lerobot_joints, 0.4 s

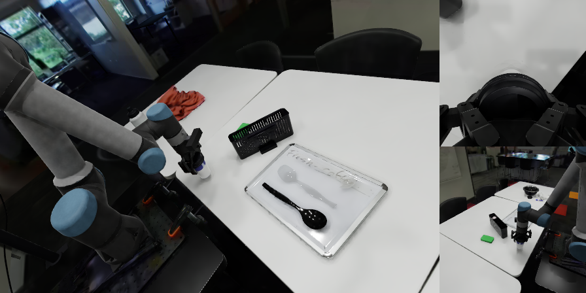R joints -192 -74 145 -161 -90 48, 367 58 95, 0 0 -100, -87 -50 0, 75. Camera 196 -630 677, 31 72 -62, 66 -63 -40
{"j1.pos": -192.1, "j2.pos": -73.6, "j3.pos": 144.9, "j4.pos": -161.5, "j5.pos": -90.0, "j6.pos": 48.0, "grip.pos": 88}

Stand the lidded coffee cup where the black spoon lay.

{"j1.pos": -192.1, "j2.pos": -69.2, "j3.pos": 145.2, "j4.pos": -166.1, "j5.pos": -90.0, "j6.pos": 48.0, "grip.pos": 88}
